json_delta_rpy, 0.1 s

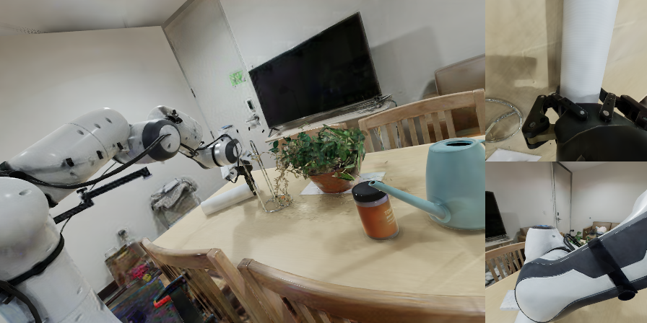R 698 440 21, 12 20 -97, 49 84 24, 82. Camera 163 -541 429, 47 85 -22, 76 -52 -39

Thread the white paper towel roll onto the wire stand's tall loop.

{"arm": {"position": {"x": -0.7, "y": -1.0, "z": 0.2}, "rotation": {"roll": 0.3, "pitch": 0.4, "yaw": 0.0}, "grip": 0.50}}
